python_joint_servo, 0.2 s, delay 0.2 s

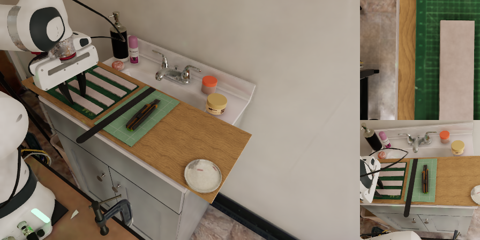R joints 16 -11 13 -165 -1 156 -14, 312 157 33, 0 0 -100, 100 -2 0, 38. Camera -36 -420 533, 63 34 -70, 53 -85 7
arm.servo_j([0.272, -0.198, 0.221, -2.888, -0.020, 2.718, -0.236])
arm.gripper.move(0.038)

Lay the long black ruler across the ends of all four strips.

arm.servo_j([0.285, -0.304, 0.197, -2.878, 0.014, 2.598, -0.218])
arm.gripper.move(0.037)
